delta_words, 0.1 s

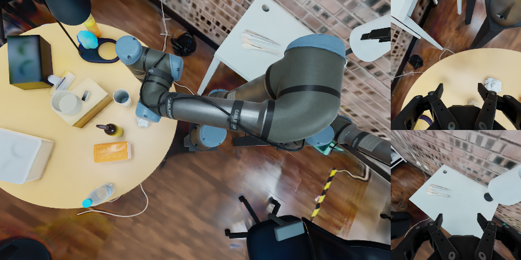R 794 457 443, 0 88 48, 100 0 1, 88. L -80 746 303, 16 99 5, -11 7 -99, 87. Camera 880, 16 98 12, 99 -16 0

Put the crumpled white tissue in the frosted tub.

L left 41 down 8 near 63 tipnear 1 ccw 1 tipleft 4 open 1
